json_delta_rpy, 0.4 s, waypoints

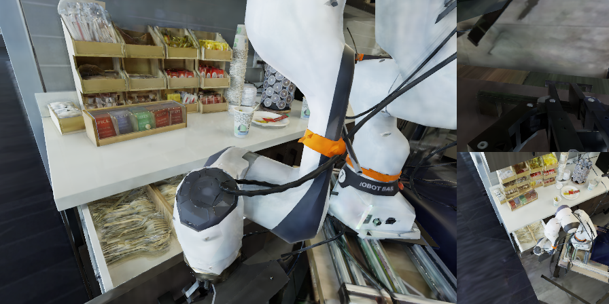R 326 221 -117, -4 -30 -95, 68 69 -25, 19. Camera 301 515 361, 9 -89 -46, -98 -15 9

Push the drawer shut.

{"arm": {"position": {"x": 66.6, "y": -58.7, "z": -1.5}, "rotation": {"roll": -1.4, "pitch": -1.6, "yaw": 1.2}, "grip": 0.21}}
